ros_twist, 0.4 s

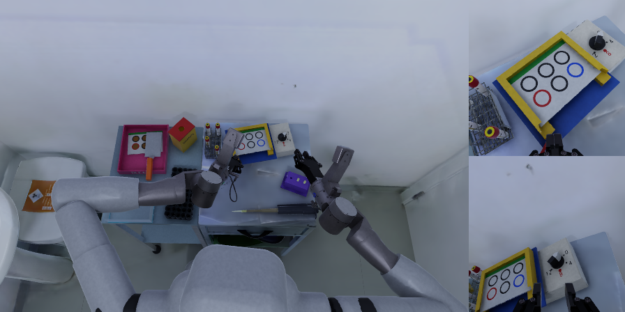R 468 -209 162, 88 25 -40, 2 -87 -49, 27. L 469 1 118, 64 -33 -69, -47 -88 -1, 0. Camera 30 -1 1134, 40 1 -92, 2 -100 0

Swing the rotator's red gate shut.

right_twist: {linear: {x: 0.000, y: 0.000, z: 0.000}, angular: {x: 0.00, y: 0.00, z: 0.00}}
right_gripper: {position: 0.028}
left_twist: {linear: {x: -0.030, y: 0.137, z: 0.026}, angular: {x: 0.15, y: 0.28, z: -0.16}}
left_gripper: {position: 0.000}
